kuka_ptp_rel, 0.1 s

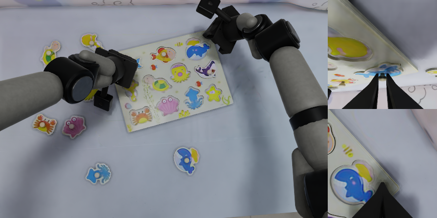R joints -33 29 -28 -60 -3 19 -56, 579 -226 19, 26 44 -86, 87 -50 1, 0. L joints -67 9 -103 -62 -74 -12 -17, 506 5 24, 46 -22 -86, 43 90 1, 11. Camera 292 -55 620, 14 -6 -99, -5 -100 6

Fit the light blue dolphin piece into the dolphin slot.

L: PTP_REL {A1 0.36, A2 -0.16, A3 0.02, A4 1.19, A5 -0.92, A6 -0.33, A7 2.20}
L: GRIP(5.3)
